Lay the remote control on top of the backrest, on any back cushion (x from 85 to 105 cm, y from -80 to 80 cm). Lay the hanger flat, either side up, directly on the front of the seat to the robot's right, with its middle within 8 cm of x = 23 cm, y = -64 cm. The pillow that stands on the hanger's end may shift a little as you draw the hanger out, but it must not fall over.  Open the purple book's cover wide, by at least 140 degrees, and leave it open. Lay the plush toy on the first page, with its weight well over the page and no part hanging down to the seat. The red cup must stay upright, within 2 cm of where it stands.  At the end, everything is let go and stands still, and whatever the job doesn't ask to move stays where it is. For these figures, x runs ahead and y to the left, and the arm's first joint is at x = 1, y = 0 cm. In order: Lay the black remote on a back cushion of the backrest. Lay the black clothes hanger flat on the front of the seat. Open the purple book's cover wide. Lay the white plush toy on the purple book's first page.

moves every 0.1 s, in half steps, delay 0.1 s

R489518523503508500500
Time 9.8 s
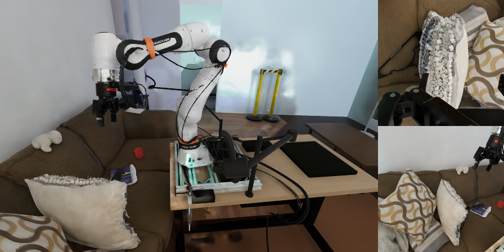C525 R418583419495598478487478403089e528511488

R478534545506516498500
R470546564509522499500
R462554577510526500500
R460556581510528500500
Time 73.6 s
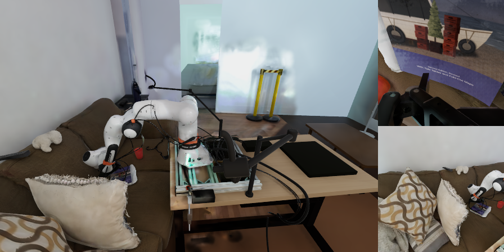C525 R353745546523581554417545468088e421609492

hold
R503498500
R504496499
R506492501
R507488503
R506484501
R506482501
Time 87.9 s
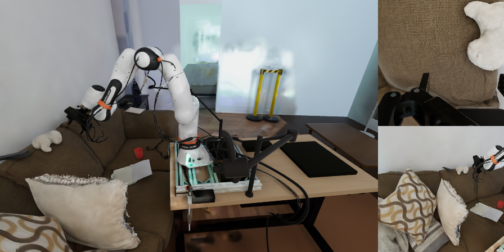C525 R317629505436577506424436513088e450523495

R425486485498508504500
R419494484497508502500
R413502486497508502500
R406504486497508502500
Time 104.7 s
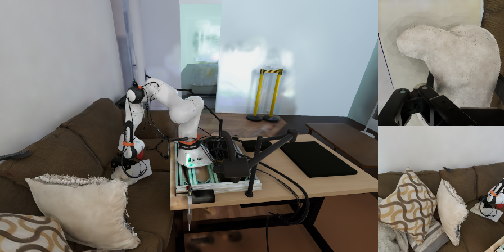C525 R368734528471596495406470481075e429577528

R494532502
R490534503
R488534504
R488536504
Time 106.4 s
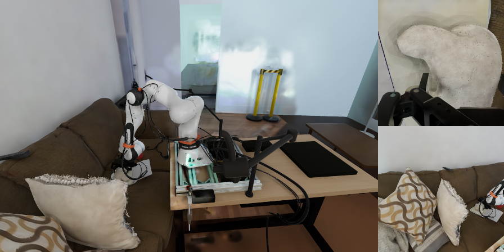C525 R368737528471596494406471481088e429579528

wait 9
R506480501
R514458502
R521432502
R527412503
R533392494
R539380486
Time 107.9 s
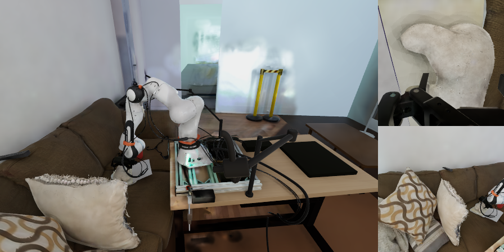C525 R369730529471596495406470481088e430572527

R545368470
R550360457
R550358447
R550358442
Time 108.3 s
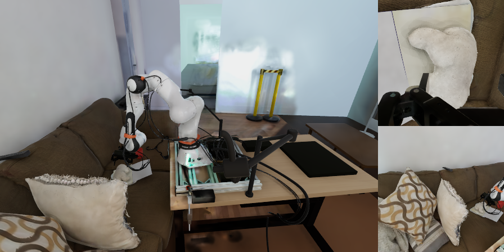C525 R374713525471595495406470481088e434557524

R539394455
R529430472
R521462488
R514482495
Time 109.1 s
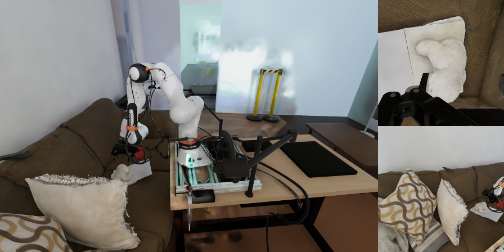C525 R379701519471595495406470481088e439544520

hold
hold
hold
hold
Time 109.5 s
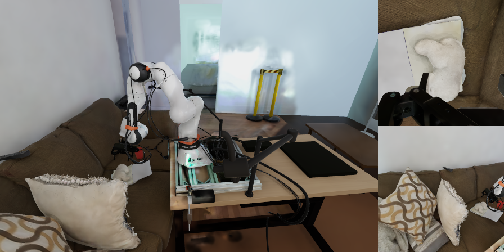C525 R378700519471595495406470482088e440543520

hold
hold
hold
hold
hold
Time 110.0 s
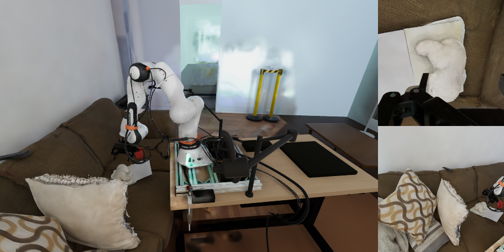C525 R379700519471596494406471481088e440543520

hold
hold
hold
hold
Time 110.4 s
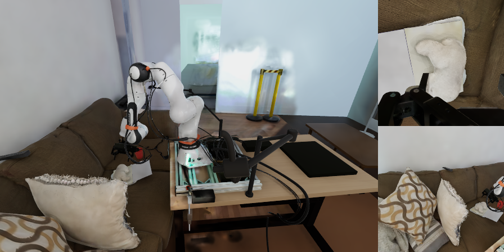C525 R379700519471596494406471481088e440543520

hold
hold
hold
hold
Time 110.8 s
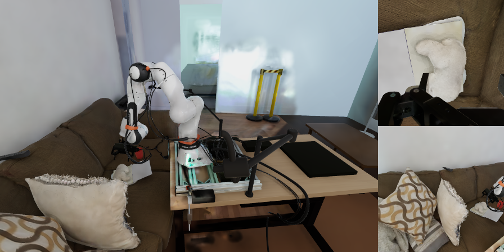C525 R379700519471596494406471481088e440543520

hold
hold
hold
hold
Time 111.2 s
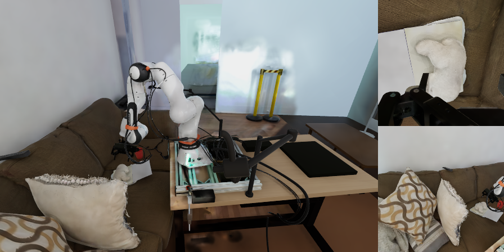C525 R379700519471596494406471481088e440543520

done
